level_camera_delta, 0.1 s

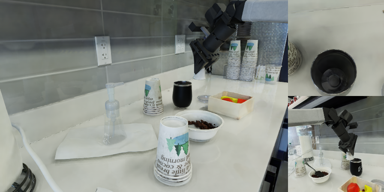R 221 137 734, -47 71 53, 75 1 66, 37. Camera 315, -1 31 95, 100 3 0

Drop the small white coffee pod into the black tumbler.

R470500529505510505482
